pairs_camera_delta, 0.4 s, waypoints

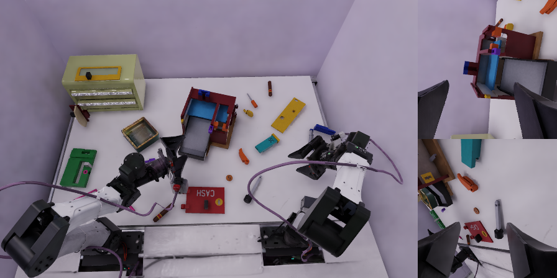R 310 80 917, -40 -7 91, 55 78 30, 62. L -83 32 873, 86 -37 34, 6 74 67, 86. Camera 958, 1 -51 -86

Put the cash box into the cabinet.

R: position x=+20 y=+57 z=-22 rotation rx=-18.9 ry=+7.8 rz=+17.0 | L: position x=+0 y=+0 z=+0 rotation rx=+0.3 ry=-0.3 rz=-0.3 grip=+1
